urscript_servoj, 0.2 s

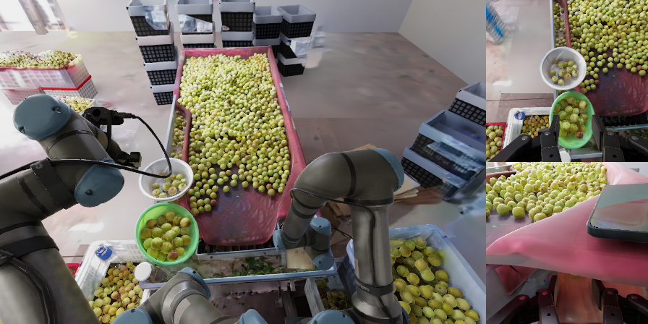R joints -80 -134 -132 -120 -95 176, 525 -274 29, 87 22 -43, 26 -97 3, 47. L joints -46 -54 -110 -86 72 40, 372 308 577, 48 -1 -88, 0 -100 1, 45. Camera -81 -9 1083, 68 -2 -73, 0 -100 2
servoj([-1.3985, -2.3420, -2.3096, -2.1021, -1.6526, 3.0734]) # right
rq_move(118) # right
servoj([-0.8045, -0.9414, -1.9140, -1.5029, 1.2558, 0.7053]) # left
rq_move(125) # left

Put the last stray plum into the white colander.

servoj([-1.4000, -2.3534, -2.3077, -2.0802, -1.6569, 3.0780]) # right
